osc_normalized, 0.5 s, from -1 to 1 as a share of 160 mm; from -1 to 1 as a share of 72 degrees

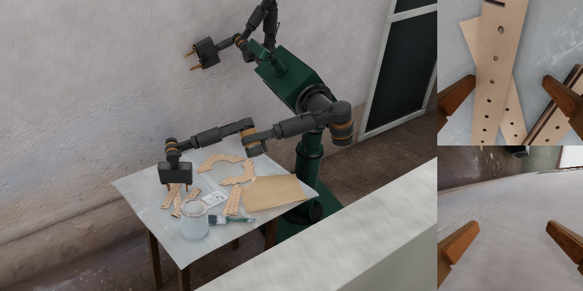R 377 -397 367, 94 0 -35, 35 -1 94, 72. L 601 134 15, -8 -15 -99, -92 38 2, 72. Camera 914 1539 1224, -28 -78 -56, -94 34 0

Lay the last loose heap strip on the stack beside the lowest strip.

[0.000, 0.000, 0.000, 0.000, 0.000, 0.000, -1.00, -0.110, -0.267, 0.164, 0.180, -0.105, -0.138, -0.99]
